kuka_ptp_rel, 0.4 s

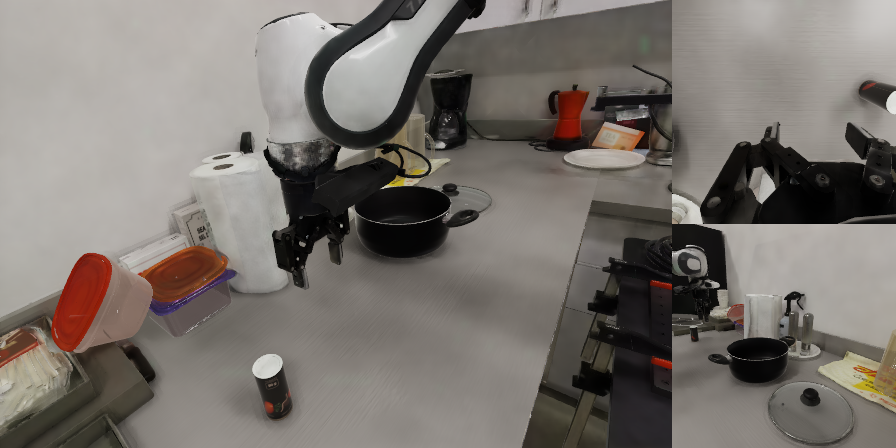R joints 22 27 6 -108 -4 136 32, 567 297 148, 0 2 -100, 0 100 2, 73. Camera 254 591 437, 60 -67 -44, -77 -62 -12

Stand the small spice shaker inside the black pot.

PTP_REL {A1 4.20, A2 4.12, A3 0.64, A4 6.54, A5 -0.67, A6 -2.98, A7 4.76}
GRIP(79.1)
